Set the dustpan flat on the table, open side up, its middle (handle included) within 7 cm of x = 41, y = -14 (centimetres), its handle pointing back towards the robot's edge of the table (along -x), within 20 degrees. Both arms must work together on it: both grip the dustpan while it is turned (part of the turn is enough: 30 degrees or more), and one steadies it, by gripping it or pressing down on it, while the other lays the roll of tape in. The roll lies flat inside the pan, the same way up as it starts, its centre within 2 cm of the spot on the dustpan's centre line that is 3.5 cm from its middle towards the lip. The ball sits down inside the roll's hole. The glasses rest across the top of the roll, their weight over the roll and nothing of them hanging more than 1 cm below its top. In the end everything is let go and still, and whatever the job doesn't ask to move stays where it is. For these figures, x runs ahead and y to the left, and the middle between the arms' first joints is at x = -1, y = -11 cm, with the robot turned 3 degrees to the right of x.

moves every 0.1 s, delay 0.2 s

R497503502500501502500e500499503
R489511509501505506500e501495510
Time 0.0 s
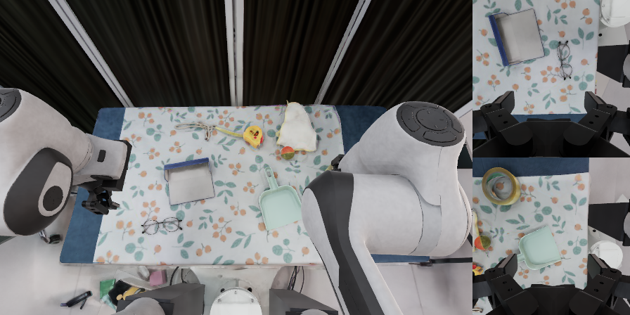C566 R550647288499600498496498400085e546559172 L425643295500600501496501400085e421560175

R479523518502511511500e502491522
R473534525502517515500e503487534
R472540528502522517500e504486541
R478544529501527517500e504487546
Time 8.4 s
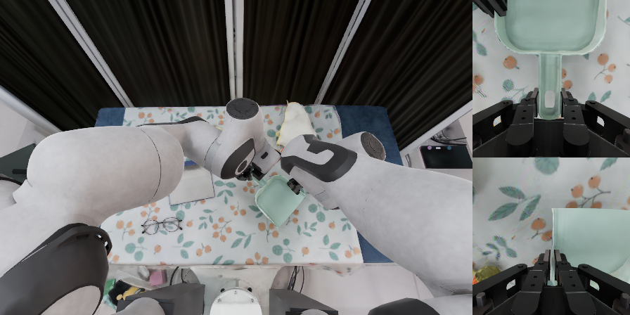C566 R535700316465594503446483418005e547557235 L503697321509599491437499423023e439564253

R481499512499481500495 L482499492501481500490
R480499511499480501495 L483499492501481500490
R479499511499480501495 L483499492501481500490
R478499510499481501523 L484499492501481500490
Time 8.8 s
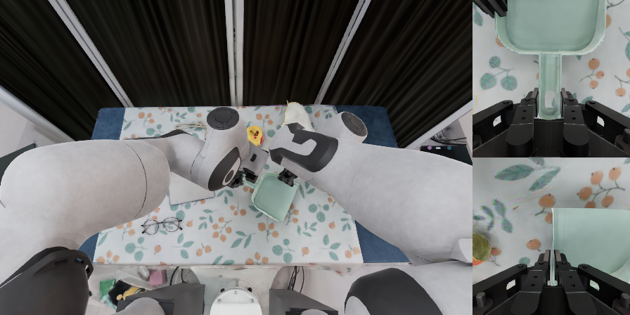C566 R528700321466594495468483407005e546559240 L497697318511599494458499409023e437561248

R478499509499481500523 L485499492501481500490
R479494509499481500521 L486499491501481500490
R481490511500481500513 L486499489501481501490
R485482515501481500500 L486500487500481501490
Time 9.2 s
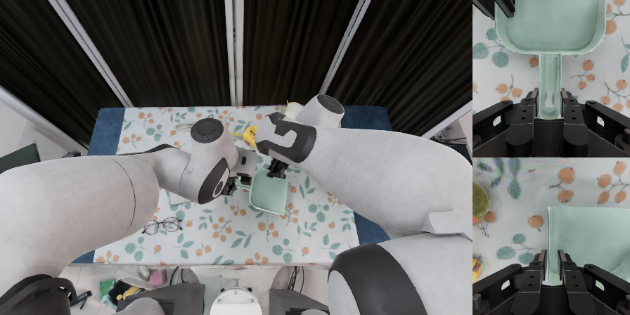C566 R519700325468594484496482402019e544562246 L490697314513599498486500401023e436558242

R486478515500481500500 L487501487500481501490
R501483518501489500500 L488500489500481500490
R515490521501498501500 L490500489500481501490
R530498516502501501514 L492500488500482501490
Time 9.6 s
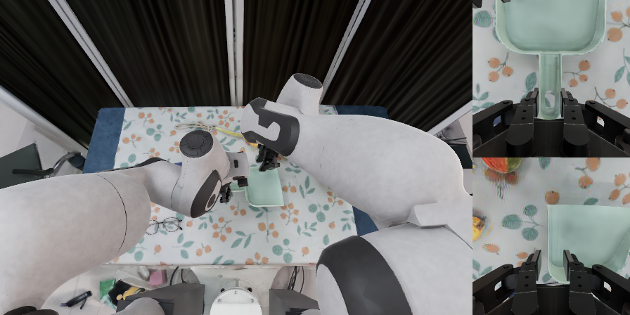C566 R512693330473594477522482404028e543564249 L485697309513599502515500401023e435556236

R530499509502500502514 L493500488500482501490
R527498505503500501511 L494500489500481501490
R529499503503501502500 L494500489500481501490
R530499501503501502500 L497500489501481501490
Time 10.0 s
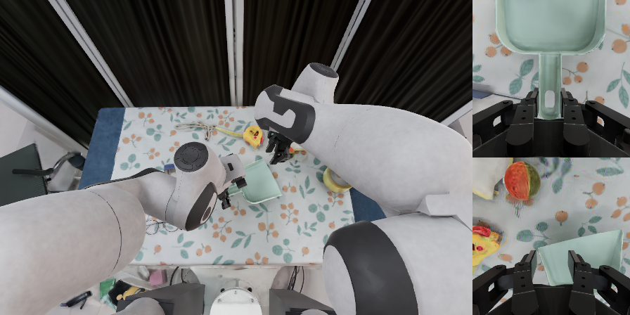C566 R522692336472594478522485404041e545565251 L483697305512599505542499409023e435554232

R530499500503501502500 L498500489501481501490
R529499500 L500503490500482501490
R529500499503501501500 L502506491500482500490
R530501499503501501500 L504510492500481500490
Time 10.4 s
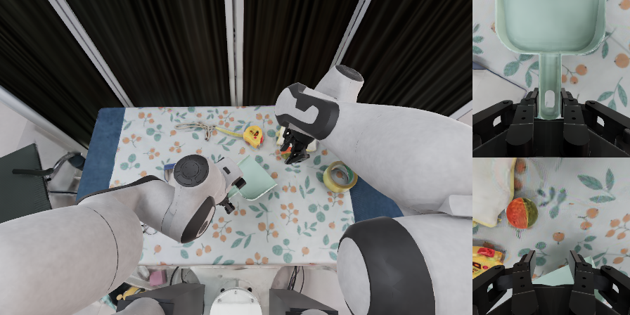C566 R534693336470594481521488403042e549564250 L482697301509599508567500425023e435554229

R530500499503501501500 L506513491500481501490
R529499499503500501500 L508514492500481501490
R528499499503500502500 L509515494500482501490
R530500499503501502500 L510517495500482501490
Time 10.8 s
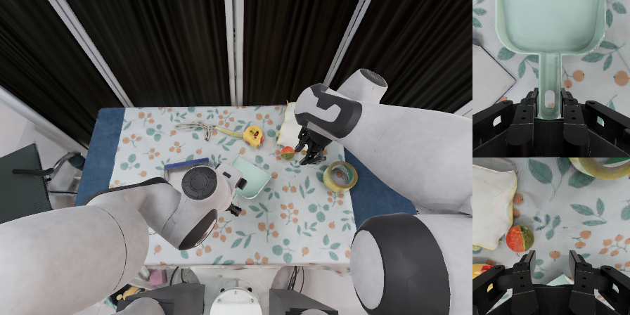C566 R546694336469594484520491403042e552564250 L484701297507599510585499447023e436555231

R530501499503501502500 L511517497500481501490
R529501500 L512514498501481501490
R529501500502500501500 L511512498501481501490
R530500500502501501500 L507509499501487501490
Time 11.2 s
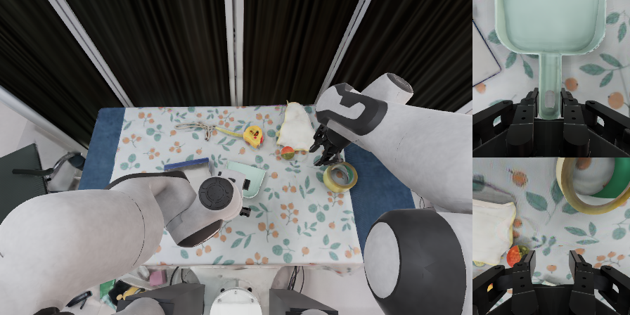C566 R558694335466593488519494402042e556564249 L489708295504599511596499474023e439557239

R528500499503501501500 L503507500500493501490
R517500500 L499504502500496501490
R513500501 L497503501
R514499502501500501500 L497503500
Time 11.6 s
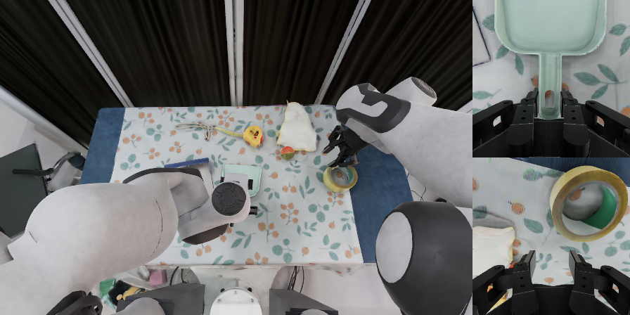C566 R569695334465593490518497402042e559565250 L492710294502599512600499490023e442559242

R518499501 L497502500
R515499500502500501500 L497502500
R507499501 L497502500
R505499501 L497502500
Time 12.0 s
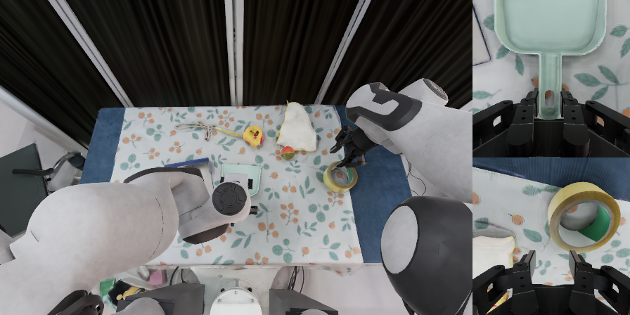C566 R574695335464593491518498402042e561566251 L492711294502599513600500491023e442559242

R508499500 L498502500
R510499500
R510499500501501501500
R508499501
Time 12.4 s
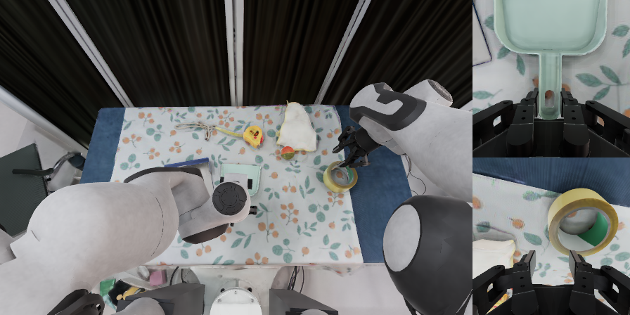C566 R576696335464593492518499402042e561566251 L492711294501599513600500491023e442559242

R506499501
R503499501
R501498501
R501498501
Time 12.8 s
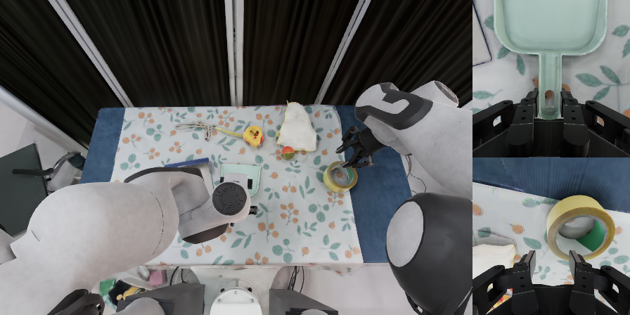C566 R579696335463593492517499402042e562567251 L492711294501599513600500491023e442559242

R502498501
R501499500
hold
hold
hold
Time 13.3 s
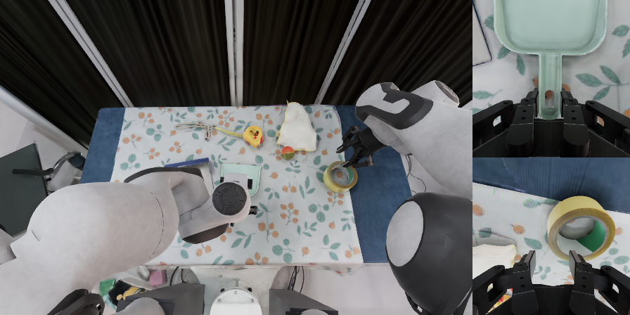C566 R579695335463593493517499402042e563567252 L492711294501599513600500491023e443559242

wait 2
R501509500
R501518499
R501527500
R501527501
R500520502
R501516501
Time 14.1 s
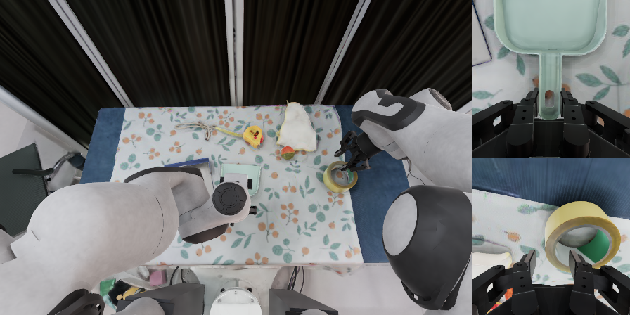C566 R579703334463593493518499402042e563569254 L492711294501599513600500491023e443559242

R501510501501500500460
R501507502501500500460
R500502502500500500461
R500501501500500500470
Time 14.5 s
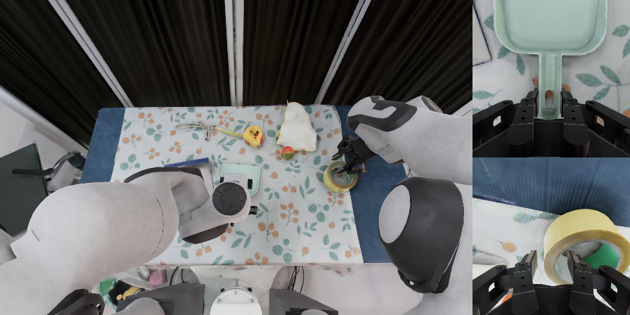C566 R579709334463593493518500402034e564572257 L492711294501599513600500491023e443559242

R500495501500500500479
R500490500500500500483
R499475500500500500483
R498465499499500500483
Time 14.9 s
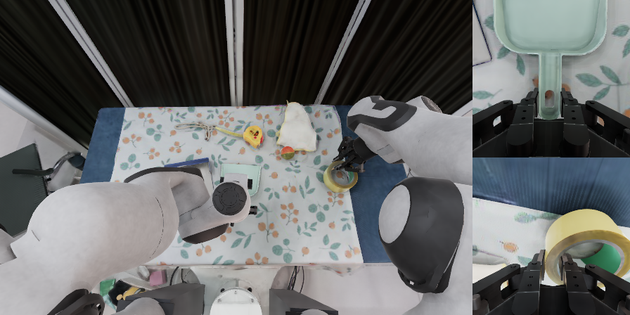C566 R579708334463593494518500402017e564571257 L492711294501599513600500491023e443559242

R485467499
R472476499
R478492499
R494498500
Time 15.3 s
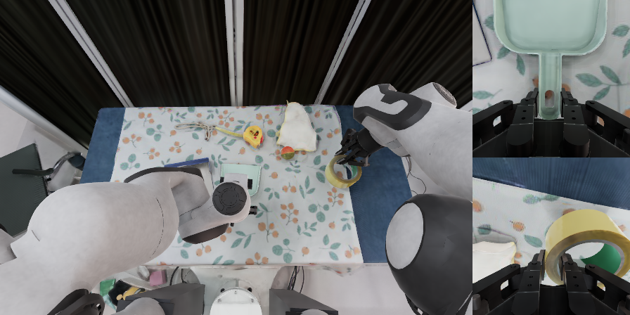C566 R575695334462592493518500402017e562566251 L492711294501599513600500491023e443559242

R507501500
R504501500
R498499502
R498499501
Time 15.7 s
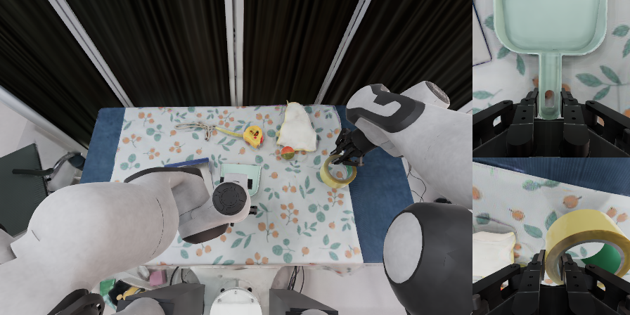C566 R572694334463593493517500402017e560565249 L492711294501599512600500491023e443559242

hold
hold
hold
hold
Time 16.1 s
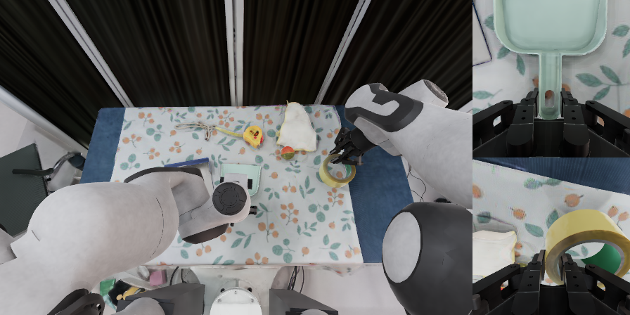C566 R572694334463593493517499402017e560565249 L492711294501599512600500491023e443559242

hold
R488500500
R477500500
R469500500
R471500501
R474500500
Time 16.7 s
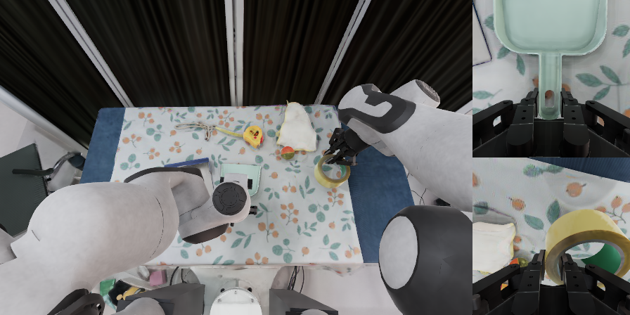C566 R565694334463592492518499402017e558564249 L492711294501599512600500491023e443559242

R473499501
R471499500
R471500500
R473500500
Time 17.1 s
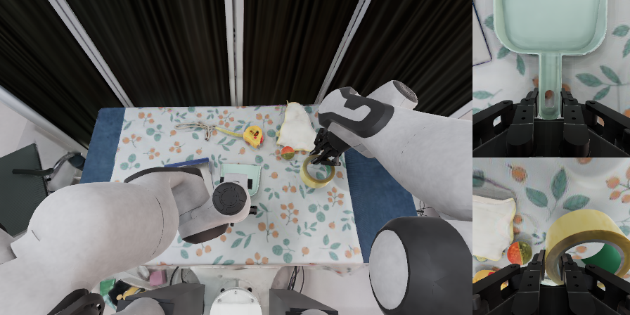C566 R554694334463593492518499402017e555563247 L492711294501599512600500491023e443559242

R473500501
R472500501
R472500501
R473500500
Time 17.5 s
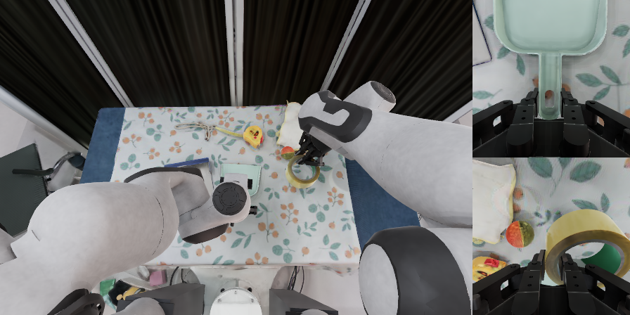C566 R542694334463593492518499402017e552562246 L492711294501599512600500491023e443559242

R473499501
R472499500
R472500501
R472500500
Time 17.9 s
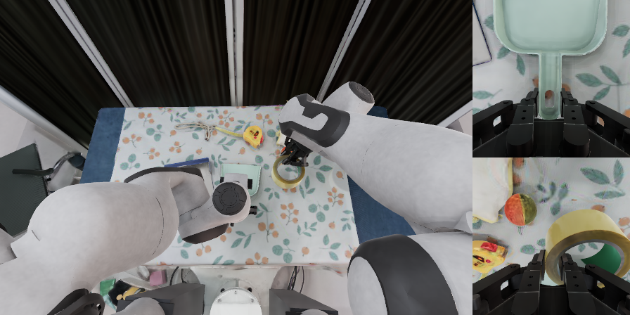C566 R530694334463593492518499402017e549562246 L492711294501599512600500491023e443559242

R473500501
R472500501
R472501501
R472501501
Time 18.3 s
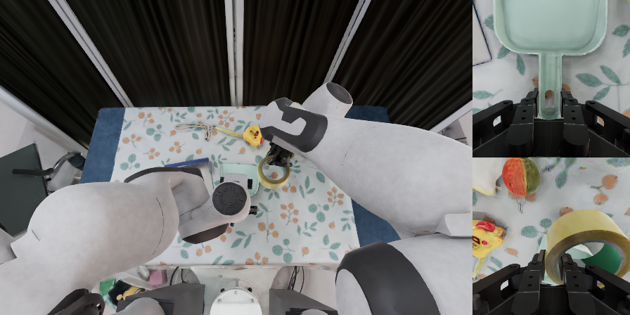C566 R518693333463593492518499402017e546562246 L492711294501599512600500491023e443559242

R472501502
R472501503
R472502502
R472503502
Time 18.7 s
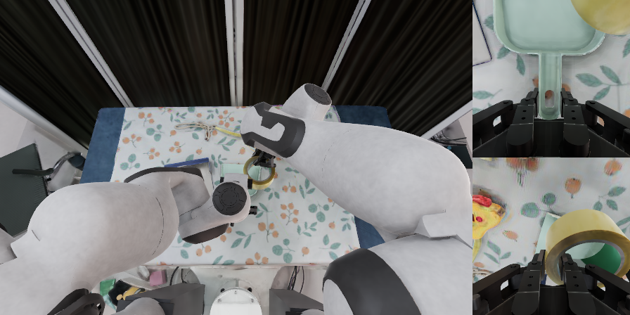C566 R507693333463593492518499402017e543562246 L492711294501599512600500491023e443559242

R473504502
R478512502
R484520502
R493527502
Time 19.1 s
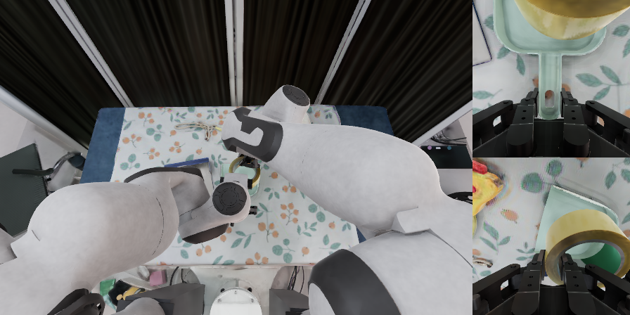C566 R494695333463593492518499402017e539564249 L492711294501599512600500491023e443559242

R497527503
R499521503
R499516502
R499508502
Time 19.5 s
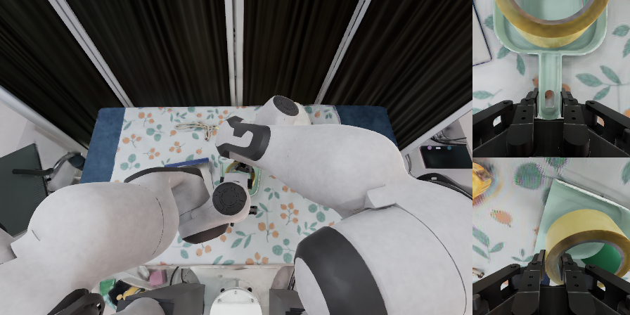C566 R493705333463593492518499402017e538568254 L492711294501599512600500491023e443559242

R500505501
R500504501501500500517
R500504501501500500517
R500504501500500500517
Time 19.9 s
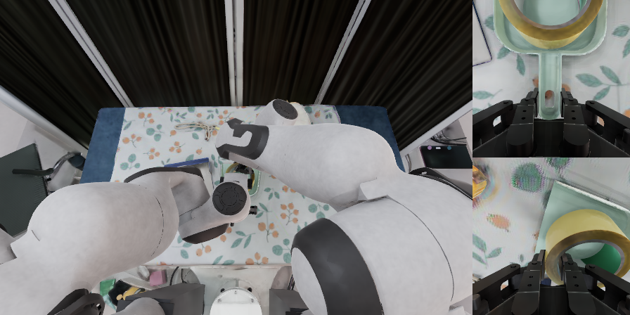C566 R492708333463593493518499402017e537569256 L492711294501599513600500491023e443559242

R500502501500500500510
R500491502
R500481501
R506470499500500500532 L499501500500500500531
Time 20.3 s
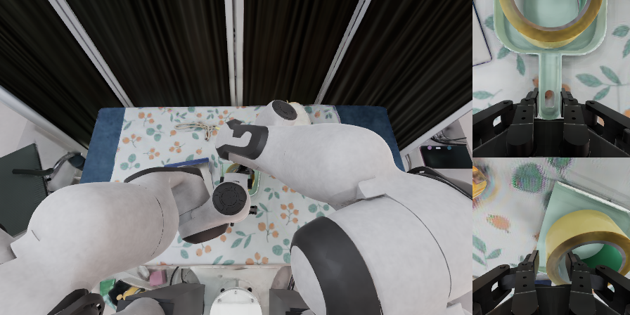C566 R492708334463593493518500402034e538569255 L492711294501599513600500491023e443559242

R513466497499500500532 L499500500500500500531
R514475497499501500530 L499500500500500500531
R517481498499500500521 L500492500500500500523
R520486498500500499512 L501485500500500500513
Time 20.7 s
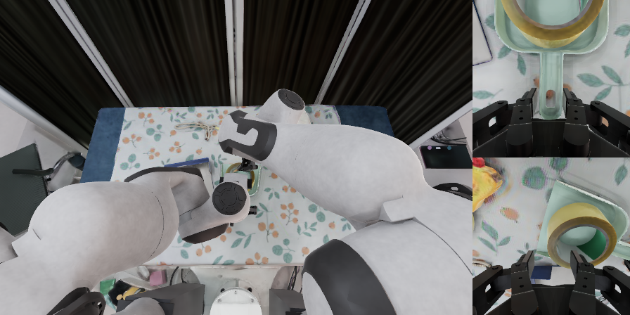C566 R495696334463592493518500402049e539564249 L492711294501599512600500492036e442559242

R516490498 L500487499
R507495499 L499486498
R498502499 L499484499
R498502500 L499479500
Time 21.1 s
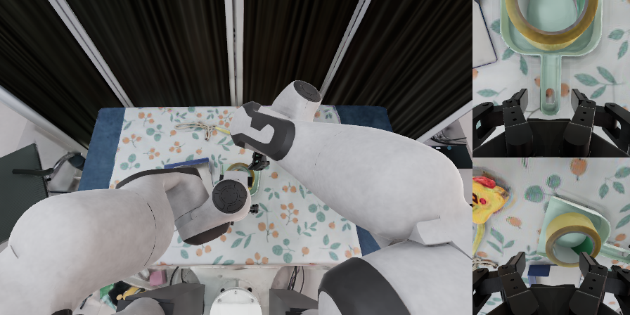C566 R501690333463593493518500402066e542562245 L492707294501599512600500492054e440557237

R500501501 L499483499
L500490498
L500492499
L499491499
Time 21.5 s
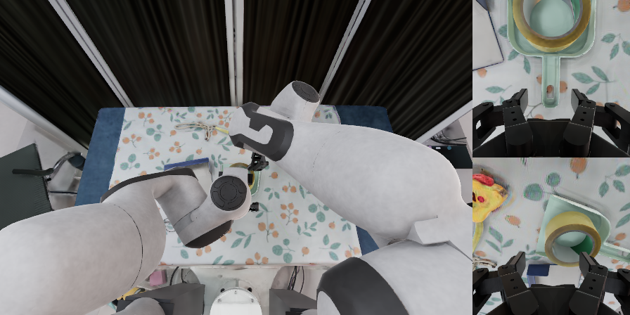C566 R501691333463593493518500402066e541562245 L492701295501599512600500492054e438555232

L499491498
L499491499
L500491499
L500493499
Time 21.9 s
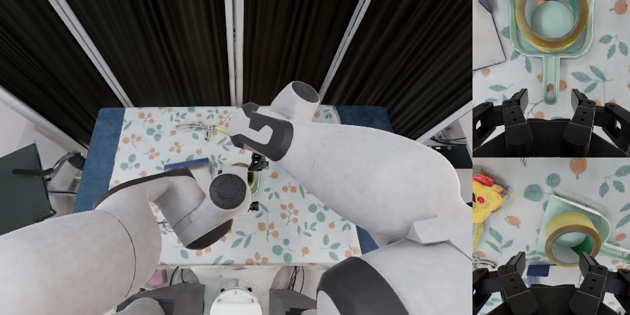C566 R501691333463593493518500402066e541562245 L492697295501599512600500492054e437554229

L500497499
hold
hold
hold
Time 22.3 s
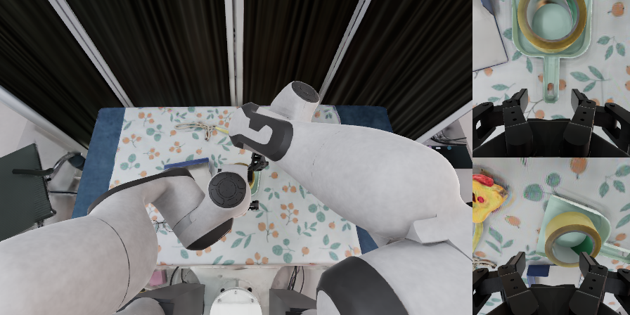C566 R501691333463593493518500402066e541562245 L492696295501599512600500492054e436553227

L496500500500498500500e499500499
L485501503499491499500e496499498
L469502506499480499500e493498496
L455502508498472499500e490497493
L447503506498465499500e488497491
L441504502498460499500e487497490
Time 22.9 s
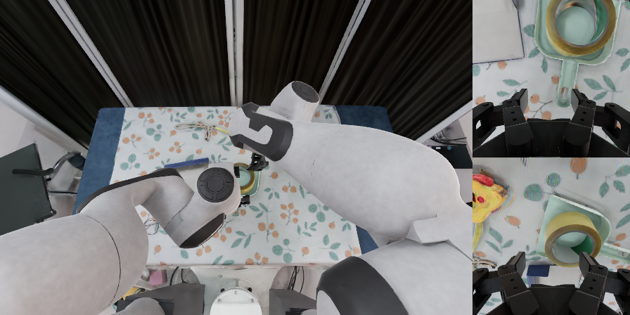C566 R501691333463593493518500402066e541562245 L483697296499599510599499513054e434553226

L437505497498457499500e487497488
L437505492497454498500e487497486
L439505488497454498500e488498485
L445505483497456499500e489498485
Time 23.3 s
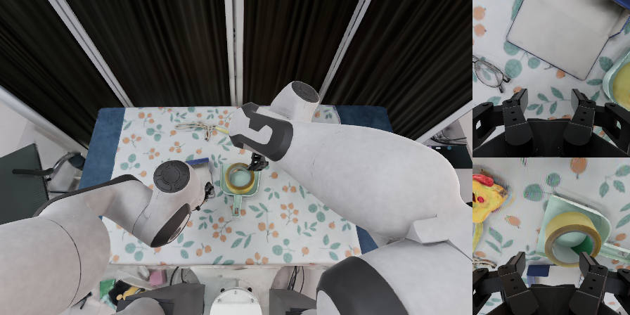C566 R501691333463593493518500402066e541562245 L454699296496600504566499575054e429552222

L453505480498459499500e491499484
L462504480498463499500e492499485
L470504482499469499500e494499487
L480503486499477499500e496500491
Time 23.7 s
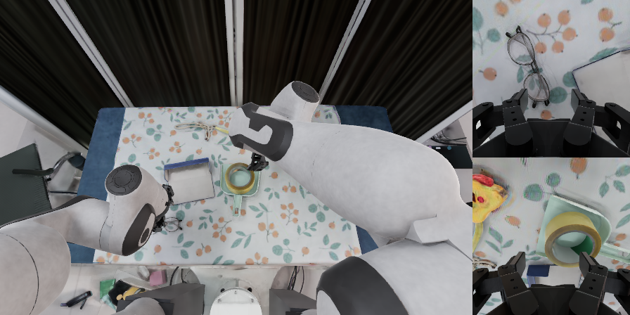C566 R501691333463593493518500402066e541562245 L434702288498600498509502600054e425551217

L489501492499487499500e498500494
L496499498500496499500e499500497
hold
hold
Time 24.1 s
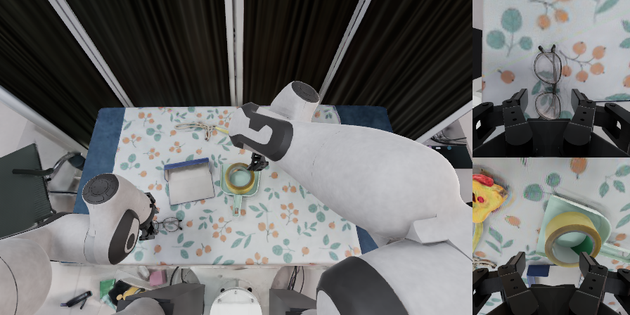C566 R501691333463593493518500402066e541562245 L428703284500600496487504599054e423551214

hold
hold
R505501502500500499500e501500501
R518504507501500495500e502502504
R536508514501500490500e504504507
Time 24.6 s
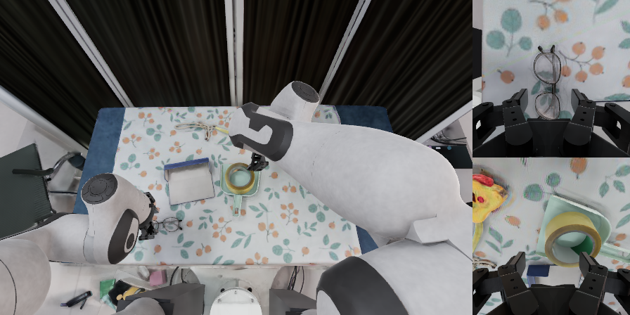C566 R501691333463593493518500402066e541562246 L428702284500600496487504599054e423551214

R550510520502500485500e505506510
R557510523502500483500e505507512
R557508522503500483500e505507511
R552507518502500485500e505506510
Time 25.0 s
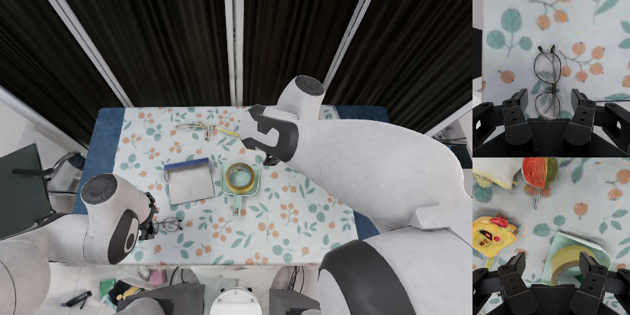C566 R517694340479598496518500402066e543563248 L428702284500600496487504599054e423551213

R542505514502500488500e505505508
R525502509501500492500e503503505
R509500503501500497500e501501501
hold
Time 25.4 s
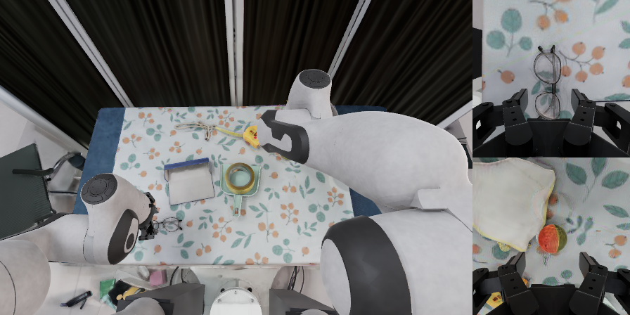C566 R537697347499600499518500402066e545566252 L428702284500600496487504599054e423551213

hold
hold
hold
R500510499 L501509500
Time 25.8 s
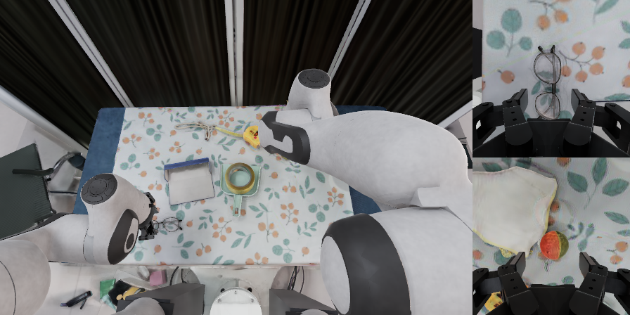C566 R538697348500600500518500402066e545566253 L428702284500600496487504599054e423551214

R500520499 L502518500
R501529500 L502526500501499500500
R501528500 L502526501502499500500
R501522501 L502520502
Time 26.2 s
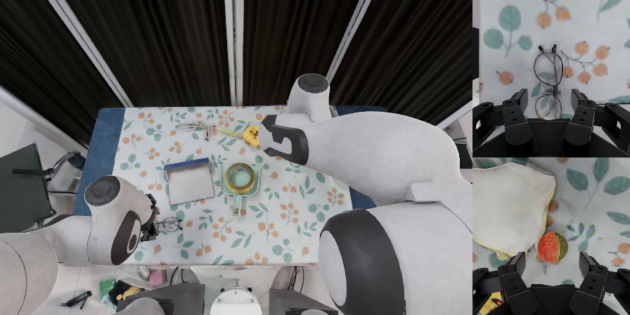C566 R538704347500600500518500402066e545568255 L428708283500600496487504599054e424552221

R500518501 L503517501502500500500
R500511501500500500460 L503510502502500500460
R500506501500500500460 L502506501502500500460
R500501501500500500460 L501502501501500500460
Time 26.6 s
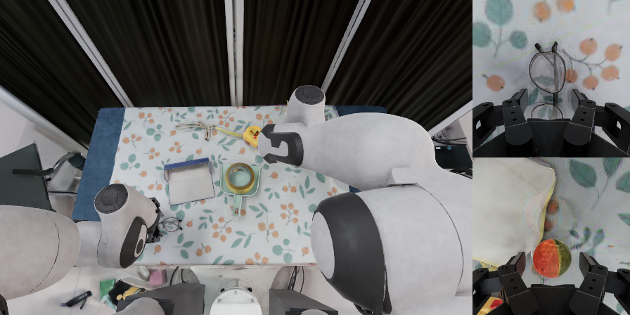C566 R538711347500600500518500402064e544571259 L429714283500600499487501599052e425554233

R500501501500500500460 L501501500500500500460
R500501501500500500460 L501501500500500500469
R500501501500500500461 L501501500500500500470
R500495501500500500461 L501495500499500500470
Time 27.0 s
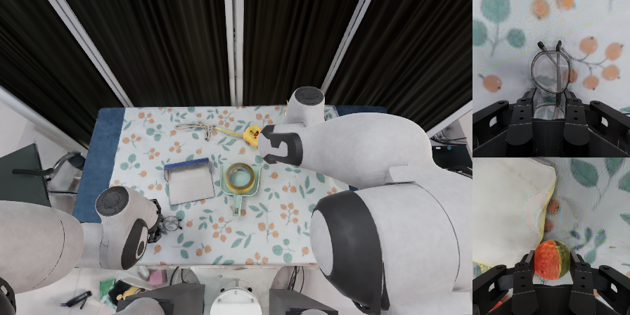C566 R538712347500600500518500402039e544572260 L429715284500600500487500599030e425554234

R500489501500500500461 L501489500498500500470
R499475499 L501475501
R497464497 L500465501498500500490
R486464490 L504465501499500500490
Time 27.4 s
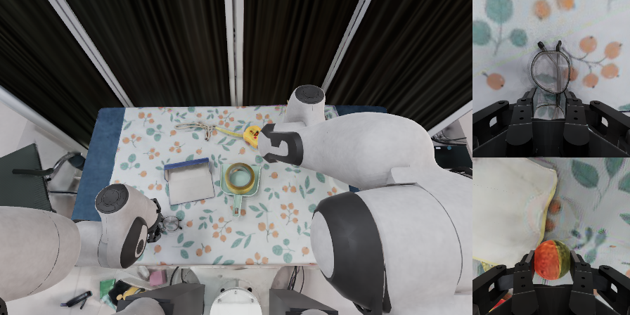C566 R538708348500600500518500402039e544570257 L429711284500600498487502599030e425553227

R475470484 L507470503501500500490
R480486487 L506486503
R495495495 L503496500
R507501501
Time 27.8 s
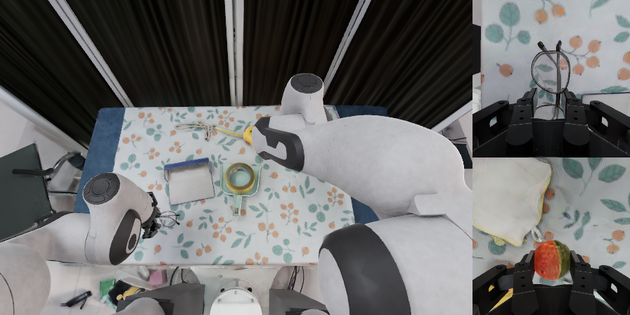C566 R531696344500600500518500402039e543565250 L431700285500600498487502599030e423551211

R503501501
R498499501
hold
hold
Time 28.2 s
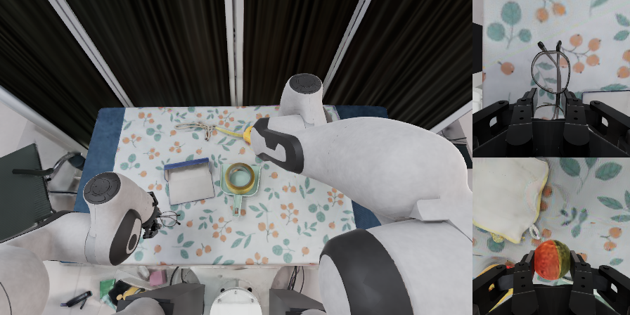C566 R532696344500600500518500402039e543564249 L431699285500600498487502599030e423551209

hold
hold
hold
R491494495
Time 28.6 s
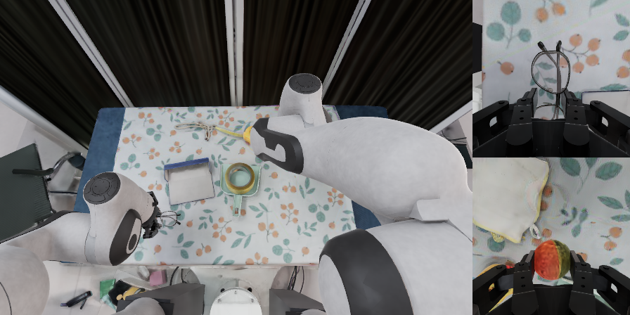C566 R532696344500600500518500402039e543564249 L431699285500600498487502599030e423551209

R482489490
R475491485
R476497485
R478502486
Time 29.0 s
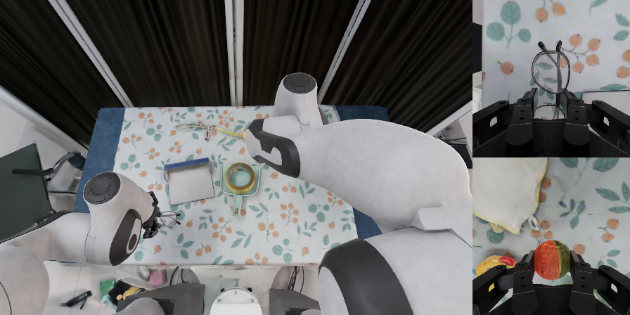C566 R525693341500600500518500402039e542562247 L431699285500600498487502599029e423551209

R477501487
R476500486
R477501486
R478502487
